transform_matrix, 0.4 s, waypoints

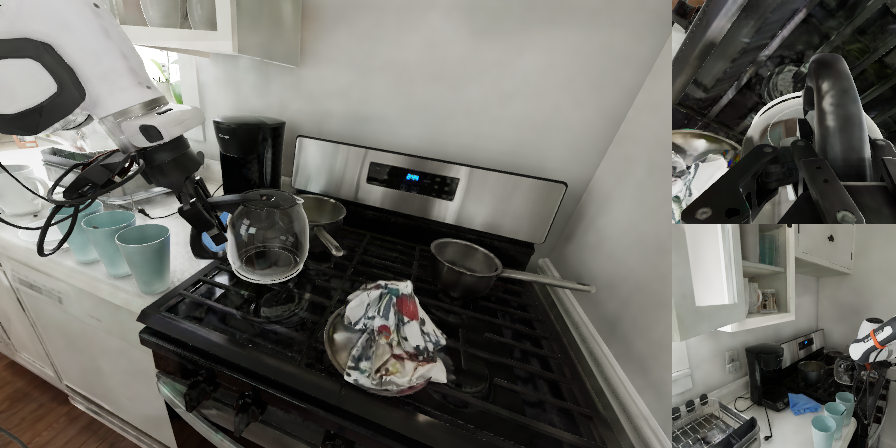R 432 -210 175, 32 -29 -90, 64 77 -2, 32. Camera 149 -575 423, 81 40 -44, 49 -87 11
matrix: -0.697 0.641 0.321 0.432 0.573 0.767 -0.288 -0.210 -0.431 -0.017 -0.902 0.175; gripper: 0.032

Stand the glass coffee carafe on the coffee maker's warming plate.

matrix: -0.875 0.234 0.425 0.488 0.213 0.972 -0.097 -0.053 -0.436 0.005 -0.900 0.202; gripper: 0.000
